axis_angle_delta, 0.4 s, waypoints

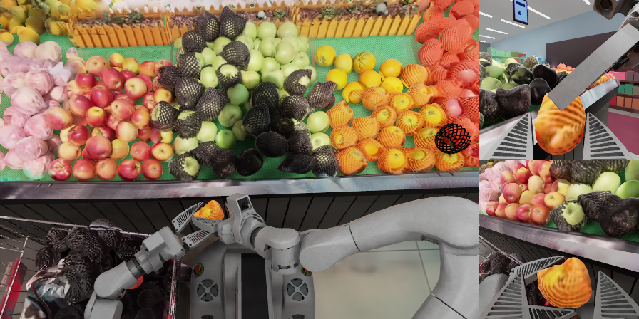R 440 134 34, 50 57 -66, 50 -81 -32, 103. L 443 146 2, 62 -79 -1, -79 -62 0, 76. Camera 74 31 1016, 49 2 -87, 0 -100 -2

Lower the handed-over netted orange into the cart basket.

right position: -1.5 -8.1 5.0; rotation: -0.82 0.49 -0.31 1.0; gripper: 10.4
left position: -1.3 1.6 -1.3; rotation: -0.59 -0.62 0.52 0.6; gripper: 6.7
